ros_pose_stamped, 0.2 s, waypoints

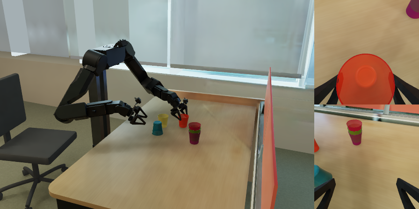R 340 -235 180, 85 25 -47, 29 -96 0, 99. L 488 127 72, 59 -22 -78, -35 -94 0, 75. Camera 935 -1673 843, -32 88 -34, 94 34 0
right_pose: {position: {x: 0.3405, y: -0.2348, z: 0.1795}, orientation: {x: -0.848, y: -0.124, z: -0.509, w: 0.073}}
right_gripper: {position: 0.0991}
left_pose: {position: {x: 0.4881, y: 0.1270, z: 0.0721}, orientation: {x: 0.927, y: -0.167, z: 0.329, w: 0.059}}
left_gripper: {position: 0.0751}

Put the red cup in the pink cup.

right_pose: {position: {x: 0.3405, y: -0.2347, z: 0.1797}, orientation: {x: -0.848, y: -0.125, z: -0.510, w: 0.073}}
right_gripper: {position: 0.0997}
left_pose: {position: {x: 0.4906, y: 0.1258, z: 0.1217}, orientation: {x: 0.923, y: -0.169, z: 0.339, w: 0.062}}
left_gripper: {position: 0.0687}
